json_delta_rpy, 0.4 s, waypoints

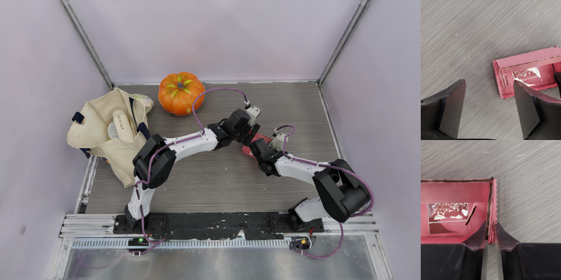R 273 -236 31, 64 -36 -68, -48 -87 1, 8. L 356 -122 114, 60 -52 -61, -66 -75 0, 65. Camera -168 12 962, 50 1 -87, -1 -100 -2

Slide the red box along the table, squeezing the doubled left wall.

{"right": {"position": {"x": 9.8, "y": -40.1, "z": 0.0}, "rotation": {"roll": 0.1, "pitch": -0.2, "yaw": 9.7}, "grip": 0.07}, "left": {"position": {"x": -15.2, "y": -29.9, "z": -30.0}, "rotation": {"roll": 5.9, "pitch": 5.6, "yaw": 10.0}}}
